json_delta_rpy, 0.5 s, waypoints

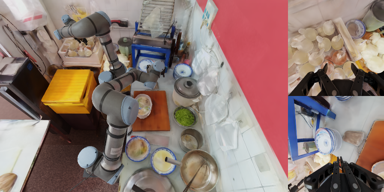R 350 378 188, -22 55 -81, 20 -79 -58, 7. L -323 828 175, 12 23 -97, 90 -43 1, 84. Camera 321 -504 1091, 0 58 -81, 100 1 0

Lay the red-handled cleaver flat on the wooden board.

{"right": {"position": {"x": -89.4, "y": -198.7, "z": -36.7}, "rotation": {"roll": -23.3, "pitch": -2.2, "yaw": -7.2}, "grip": 0.09}, "left": {"position": {"x": 0.0, "y": -0.1, "z": 0.0}, "rotation": {"roll": -0.1, "pitch": 0.0, "yaw": 0.1}}}
